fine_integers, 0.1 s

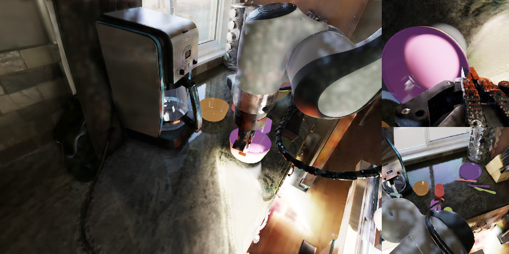R 405 143 64, 2 -14 -99, -17 98 -14, 3. Camera 263 537 442, 51 -61 -61, -75 -66 2
40452,14310,6368,-2676,31174,-2246,335

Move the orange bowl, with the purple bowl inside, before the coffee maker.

40377,14147,5947,-2722,31078,-2190,241
